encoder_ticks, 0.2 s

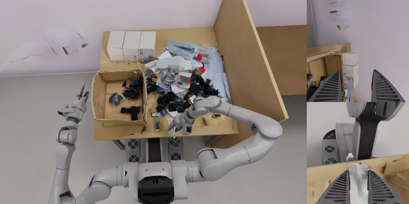R joints 51 -75 -152 -132 -12 36 47, 291 -128 131, -8 38 -92, 7 92 38, 48. L joints 128 44 -54 -144 -155 -8 42, 514 402 354, 95 -7 -29, 29 -5 96, 79. Camera -46 -7 1330, 42 0 -91, -5 -100 -2
2630,1189,317,544,1912,2460,2582,48,3509,2548,1428,407,280,1963,2527,79

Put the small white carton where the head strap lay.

2626,1190,318,544,1908,2458,2582,46,3509,2548,1428,407,280,1963,2527,80
